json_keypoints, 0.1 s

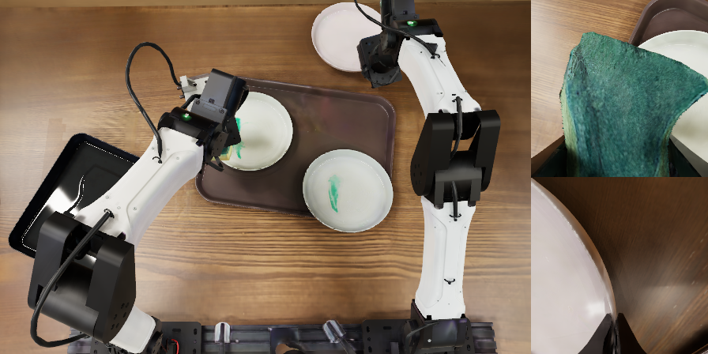R 564 -200 37, 33 11 -94, -90 -27 -35, 3. L 386 133 120, 47 11 -88, 27 -96 3, 52. Camera 29 29 904, 31 0 -95, -1 -100 0
{"right": {"points": [524.6, -213.0, 149.6, 574.4, -196.6, 41.0, 553.9, -202.9, 33.1]}, "left": {"points": [329.6, 120.1, 225.0, 395.5, 98.2, 120.7, 376.2, 167.4, 118.8]}}

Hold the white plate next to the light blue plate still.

{"right": {"points": [520.7, -205.1, 135.6, 566.1, -190.9, 25.0, 548.0, -196.4, 18.7]}, "left": {"points": [329.5, 120.1, 224.9, 390.0, 117.6, 120.1, 381.6, 147.8, 119.2]}}
